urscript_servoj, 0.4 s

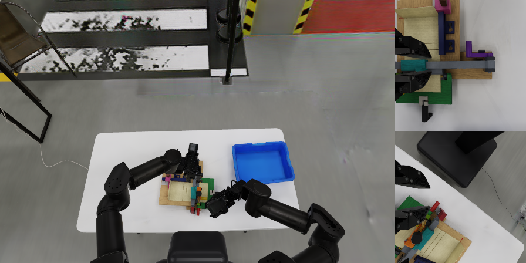R joints -50 -58 69 -126 0 21 65, 289 -62 143, -17 46 -87, 82 56 14, 36. L joints -81 20 -94 -74 159 37 73, 450 20 111, 1 -1 -100, -6 -100 1, 26. Camera 55 -30 1339, 49 2 -87, 1 -100 -2
servoj([-0.8733, -1.0082, 1.2100, -2.2070, -0.0056, 0.3687, 1.1413]) # right
rq_move(168) # right
servoj([-1.4116, 0.3467, -1.6345, -1.2842, 2.7744, 0.6441, 1.2699]) # left
rq_move(191) # left

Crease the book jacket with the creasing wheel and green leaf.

servoj([-0.7043, -1.1088, 1.0710, -1.9033, -0.3330, 0.2242, 0.9240]) # right
rq_move(166) # right
rq_move(189) # left
